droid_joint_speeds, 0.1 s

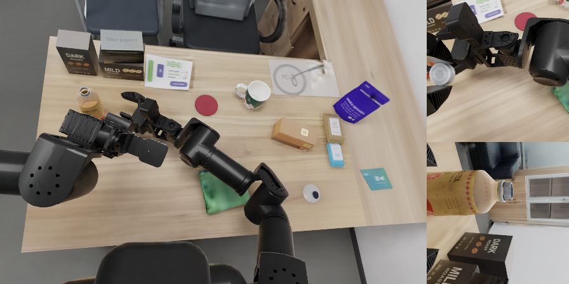R joints -48 -22 65 -81 -45 8 12, 563 127 98, 47 86 -21, 88 -48 0, 94. L joints -97 40 -81 -139 -7 73 -86, 399 53 253, 29 -17 -94, -85 40 -34, 30. Camera 151 -3 946, 31 -22 -92, -8 -97 21

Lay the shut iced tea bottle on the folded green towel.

[-0.04, 0.14, 0.04, 0.14, 0.03, -0.02, 0.04, 0.00, 0.00, 0.00, 0.00, 0.00, 0.00, 0.00, 0.00, 1.00]
